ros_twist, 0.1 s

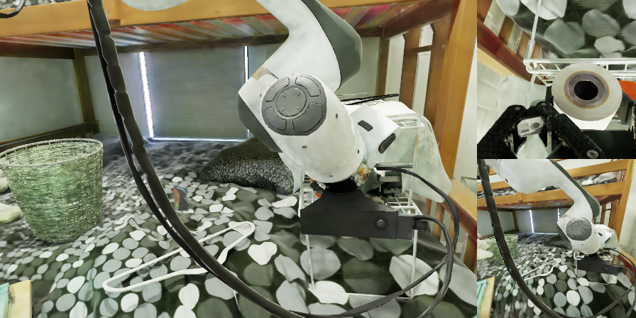R 692 -172 250, 76 24 -60, -44 88 -20, 61. Camera 221 -488 492, 50 82 -29, 84 -54 -5

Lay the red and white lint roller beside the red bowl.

twist: {linear: {x: 0.072, y: 0.044, z: 0.005}, angular: {x: 0.00, y: 0.00, z: 0.00}}
gripper: {position: 0.021}
